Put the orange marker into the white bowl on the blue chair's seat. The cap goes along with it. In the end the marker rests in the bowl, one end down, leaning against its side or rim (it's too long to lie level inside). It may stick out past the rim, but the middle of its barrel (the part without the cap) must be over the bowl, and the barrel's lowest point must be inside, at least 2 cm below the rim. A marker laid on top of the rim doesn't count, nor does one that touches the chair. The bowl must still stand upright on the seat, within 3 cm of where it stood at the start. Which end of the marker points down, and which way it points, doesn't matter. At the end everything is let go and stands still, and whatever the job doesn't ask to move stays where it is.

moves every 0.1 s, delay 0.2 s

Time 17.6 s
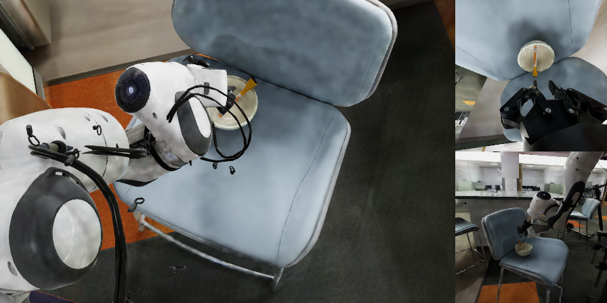C575 R499776363541584536438496578033e441647266

R497496491496498500500
R498496493
R498497496
R498499498
R498502500
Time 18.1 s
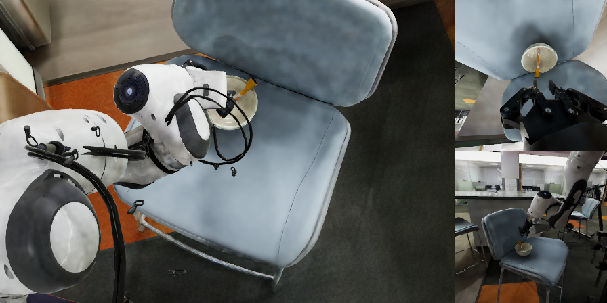C575 R499775360541584534436500577033e441645265

R499503501
R500503501
R501502502
R502502502
R502501502
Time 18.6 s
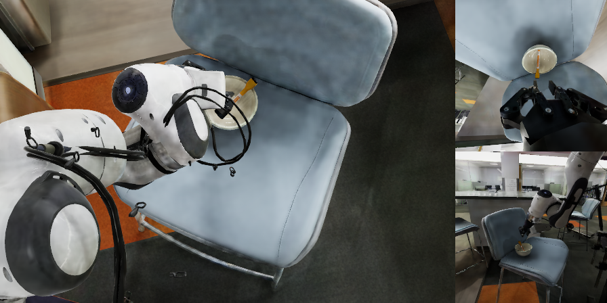C575 R498775359541585533436500577033e441644264

R502501502
R501501503
R500500503
R500500503
R500500503
R500500503
R500501502
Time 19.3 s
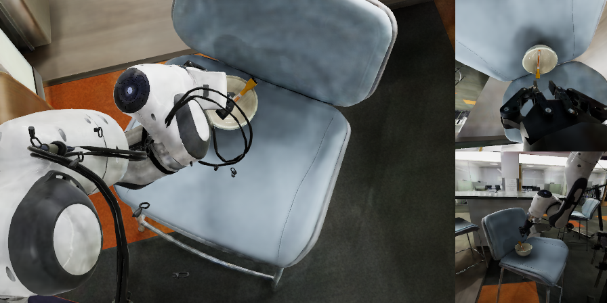C575 R498775359540585533436500577033e441644264

hold
hold
hold
hold
hold
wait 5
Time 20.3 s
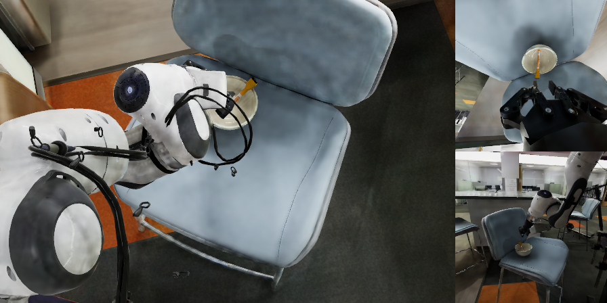C575 R498775360540585533436500577033e441644264

hold
hold
hold
hold
hold
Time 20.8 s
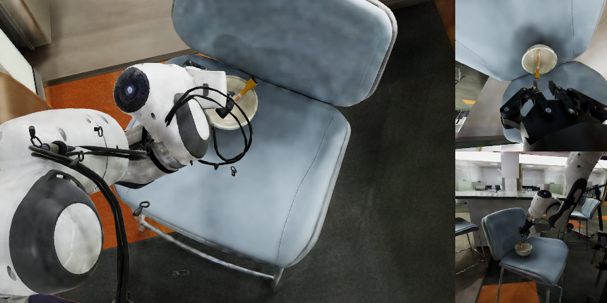C575 R498775360540585533436500577033e441644265

done
